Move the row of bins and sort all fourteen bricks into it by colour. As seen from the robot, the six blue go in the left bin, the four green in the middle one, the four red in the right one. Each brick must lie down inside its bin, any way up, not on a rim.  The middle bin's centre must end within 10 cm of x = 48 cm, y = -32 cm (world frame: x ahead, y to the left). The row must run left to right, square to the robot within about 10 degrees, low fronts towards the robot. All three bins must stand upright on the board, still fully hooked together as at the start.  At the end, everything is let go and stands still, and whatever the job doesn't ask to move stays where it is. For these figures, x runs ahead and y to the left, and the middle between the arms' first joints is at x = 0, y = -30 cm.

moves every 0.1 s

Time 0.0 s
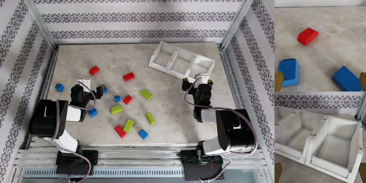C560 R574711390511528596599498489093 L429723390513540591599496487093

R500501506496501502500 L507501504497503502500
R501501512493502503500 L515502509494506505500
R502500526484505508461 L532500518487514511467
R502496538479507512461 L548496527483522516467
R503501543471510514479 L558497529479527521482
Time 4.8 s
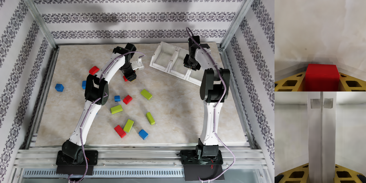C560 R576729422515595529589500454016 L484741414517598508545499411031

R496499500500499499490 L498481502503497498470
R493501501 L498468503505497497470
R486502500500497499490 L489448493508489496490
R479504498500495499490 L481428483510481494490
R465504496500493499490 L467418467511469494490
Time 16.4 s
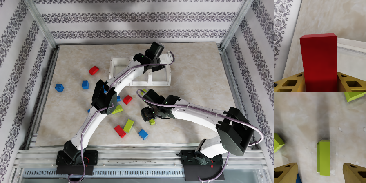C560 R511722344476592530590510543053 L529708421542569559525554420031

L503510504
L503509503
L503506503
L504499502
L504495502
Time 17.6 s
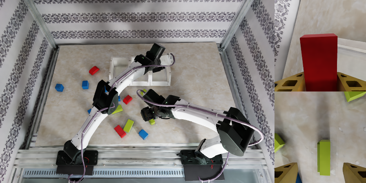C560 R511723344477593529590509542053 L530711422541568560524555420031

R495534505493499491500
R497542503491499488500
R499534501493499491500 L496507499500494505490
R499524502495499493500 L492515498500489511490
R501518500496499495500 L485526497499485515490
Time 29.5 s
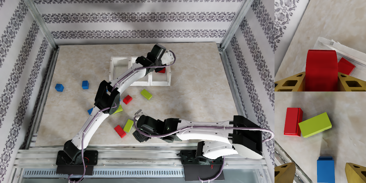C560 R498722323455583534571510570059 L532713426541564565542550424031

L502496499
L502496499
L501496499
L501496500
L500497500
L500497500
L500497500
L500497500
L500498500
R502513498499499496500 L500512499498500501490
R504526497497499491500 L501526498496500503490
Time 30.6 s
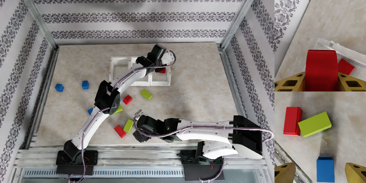C560 R499722323456583533571510570059 L532712426541564565542550424031

R507538496496499487500 L500540498495500504490
R509547496495499483500 L499554497493500506490
R509539496496499486500 L499559497492500506490
R507529496497500490500 L498564496492500507490
R505519497498500494500 L498565496491500507490
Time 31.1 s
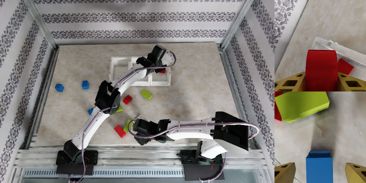C560 R502735321470591529572502570059 L532715426541565564541550424031

R504517498498500494500 L498563495492500507490
R505518498498500494500 L497562495492500507490
R506519498498500494500 L497560495492500507490
R503511499499500497462 L497553496493500506514
R500504500500500499462 L497548496493500505510
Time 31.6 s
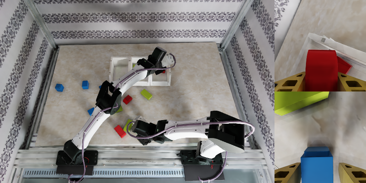C560 R503738321474592528572499570037 L532719425540566563541549423036

R498499500500500501460 L498531497495500504509
R497497501500500502469 L499517498497500502500
R497497501500500502469 L498487498501500499500
R497497501500500502469 L498457499504499495500
R497497500 L482448497503496494500
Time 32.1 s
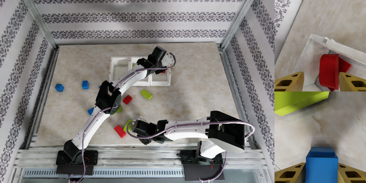C560 R503738321473592528572499570031 L532715425541565564541550424041

R497497501 L467443495501494492500
R497498500 L438466489494488494500
R498498500 L418492488489484494500
R494487503502500505490 L401517489484479495500
R490476506503500509490 L398527489481477495500
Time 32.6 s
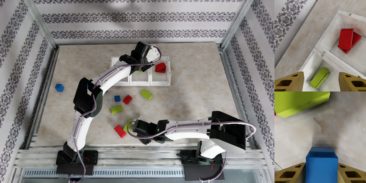C560 R502736321471591528572501570031 L505702418533568566557542429041

R482466521506499512490 L402527487481476494500
R477463534508499512490 L406522484481475492500
R470468557511498508490 L407520480481474492517
R464472573514496505490 L405522477480472492517
R462480583515493500490 L403527473478470492510
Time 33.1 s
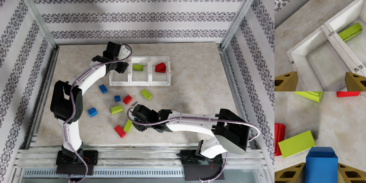C560 R494724338462584538572502569031 L466705415516576563582525449057

R463487585516490497490 L403532469476469491500
R463488584517486495490 L403534466475468490500
R462486584518484495490 L404534464475467489500
R461485585519482494490 L412537463476467489500
R461486585519482493490 L421539462476469489500
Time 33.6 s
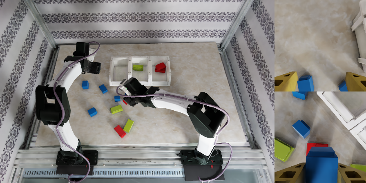C560 R483719368461579548564486575031 L430709410501584554598510483058

R462488586519481492490 L447544464476477491500
R464490585519481490490 L468548467477484492500
R466493585519481488490 L489544473480492493500
R469497583518481486490 L499541477483497494500
R473502576516482485490 L502537479484499495500
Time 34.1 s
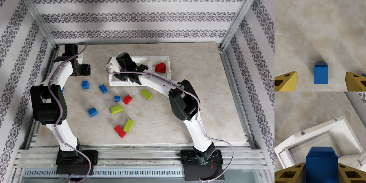C560 R467709408455566561546458579031 L415714405496589545600502504058

R477508569514483485490 L500534480485499496500
R487515548509486486490 L500534481485499497500
R495522530505489487490 L500534481486499497500
R502528510500492489490 L499530483487499497500
R501526503498495492490 L499519486491499498500
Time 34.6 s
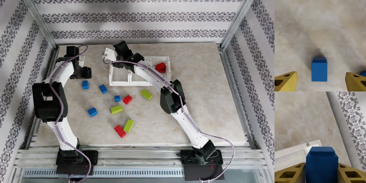C560 R462707425454562564530443577031 L415721402498593536600500505058

R501524501497497495490 L498509491495500499500
R500522503498498497490 L500503496
R500521504498498498490
R500521504498499498490
R500519504
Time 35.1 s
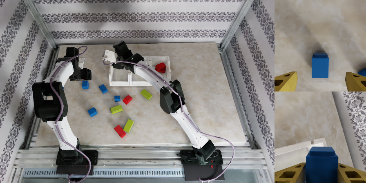C560 R462710424455564562527444578031 L415722400499594533600499505058

R501513504
R501503503
R501495502
R500492501
R499494500
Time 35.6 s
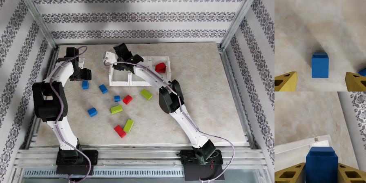C560 R462714425455566561526444579031 L415723400499594533600499505058

R499494500
R499494500
R499495500
R499496500
R499496500
R499496500
R499496500
R499496500
R500498500
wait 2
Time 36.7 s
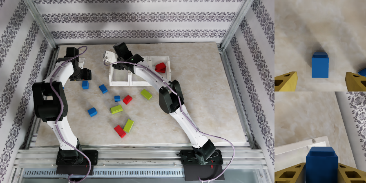C560 R462712425455565562527444578031 L415723400499595533600499505058

hold
R500511499498500498490 L499510502498500500500
R500522499497500497490 L498520505495500500500
R501538499495500496490 L498532503492500500500
R502556498493500493490 L498535502491500500500
R502566497491500492490 L498523503494500500500
R503571496491500492490 L498511505498500500500
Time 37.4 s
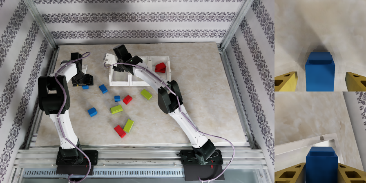C560 R462721425457568559525446580031 L415737397499598519600500505058

R503558496492500493490 L498504505499499500500
R503542496494500495490 L498503503499499500500
R502530497496500496490 L498505503
R502524497497500497490 L498506502499499500500
R502522498497500497490 L498507502498499500500
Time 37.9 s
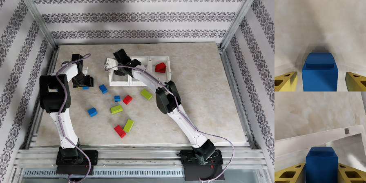C560 R463729425459572556523448582031 L415740396500599516600500505058

R502523497497500497490 L498509501
R502522498497500497514 L498502504500499500464
R502522498497500497510 L498494506502499500464
R501510498499500499509 L498490506503499500460
R500497499500500500500 L498484507504499500470
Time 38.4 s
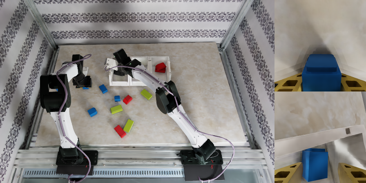C560 R463729425459572556523448582041 L415741396499599515600500505031

R500469500504500503500 L498485507504499500470
R499441501507500506500 L498485507504499500470
R506425494507502509500 L498485507504499500490
R514411488506503512500 L498485507504499500490
R531430471498508514500 L499472510508500500490
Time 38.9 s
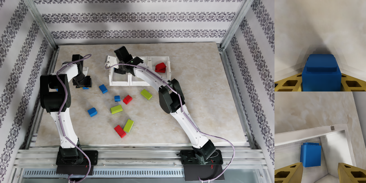C560 R466718421458571557525449582041 L415741396499599515600500505031

R542453461492512517500 L500459513511501500490
R555486451484517516510 L516432520517514500490
R559504449479520516510 L531412526522526501490
R559510448478522515506 L553421527519543501490
R558509446477524516500 L571441523512556501490
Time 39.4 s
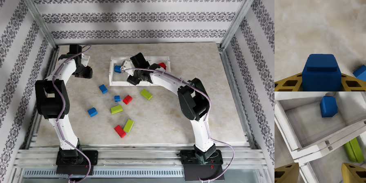C560 R487718401461578549545470584050 L420721404502594533599502487031

R553505450480524515500 L581471516505564502490
R548503454481523514500 L581492511500566503490
R533506467485518510500 L578508508498566504490
R522512476488514507500 L577514506498566504490
R511509486492508504500 L577509505501565502490
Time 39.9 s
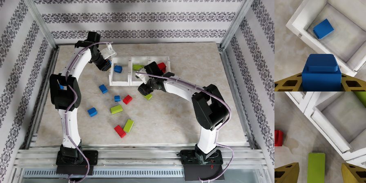C560 R504724384464585539567495574050 L453711416527591530555511417031

R507505490495505503500 L578504504503563500490
R504497495498503503500 L563504498502552499490
R505497495499503502500 L548508489499541499490
R505497496499502502500 L525513481495526500490
R505497496 L512514481493515500490
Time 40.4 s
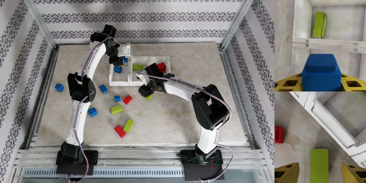C560 R505725383464586537569498572050 L475709421540589520504520402031

R504496497 L505513483492508500490
R502494498 L505511488494505499490
R500496499 L505511491494503498490
L506511492494502498490
L505511493495502499490
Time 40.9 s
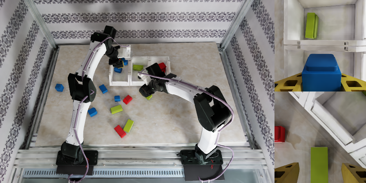C560 R506724382463585538570499571050 L475710418541590515500517401031

L503509495496501499490
L501503498
hold
hold
hold
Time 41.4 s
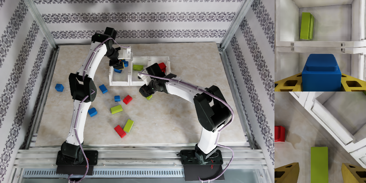C560 R506724382463585537570499571050 L476712417542590512499514401031

hold
R501514499497500497500 L491512501498498501490
R502527497495499495500 L482524502496497502490
R504539495492499493500 L482539501493497503490
R505550493490499492500 L484542504494498502490
R506547493490499492500 L489541506496498502490
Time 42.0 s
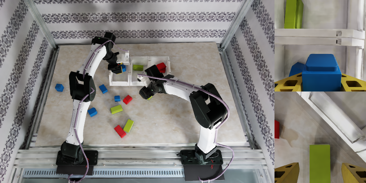C560 R507731381466588533570500571050 L472722415540592504501504400031

R505537493492499493500 L493545503494499502490
R504528495494499495500 L495538502495500502490
R504525495495499495500 L496529503497500501490
R504527494494499495500 L501516502499501501490
R505530493493499494500 L506507501
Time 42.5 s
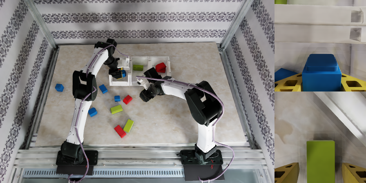C560 R507738380470591528570501571050 L471734413538593497500497400031

R504521495495499496471 L505509501500501501490
R502510498498499497471 L503513501
R501501499500499499462 L503509502500501501514
R500496501501499500469 L503502503501501500510
R500497500501499499470 L504489505504501500509
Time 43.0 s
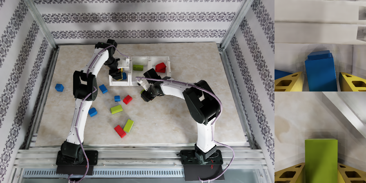C560 R508740380470592527570502571031 L471735414538593496500496400041

R500497500501499499470 L504476505507501499500
R500497500 L504456504511500498500
R500497500 L505436503515499497500
R500497500 L503437485515495498500
R500497500 L503445470514491500500
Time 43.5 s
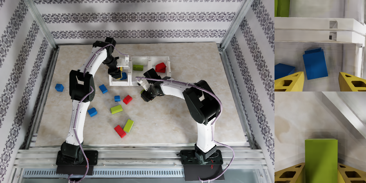C560 R508740380470592527570502571031 L471727409538592500501500400041

R500497500 L500466447511485502500
R501497500 L500482441511480504500
R499485503503500501490 L497493437511476504514
R498472505506500503490 L495493440513474503514
R496453508510499506490 L495491448514475502508
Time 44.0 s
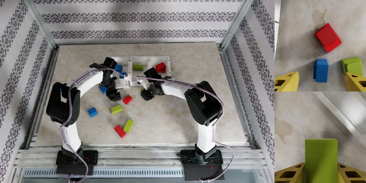C560 R507735381468590530570501571031 L469726372531595504519498402054

R495441511513498507490 L495489454515476500500
R492451523515491501490 L497489473514480499500
R488467536515484493490 L497491486512484499500
R482479559519474483490 L498491504511487499500
R481491575521467474490 L498492510510490500500
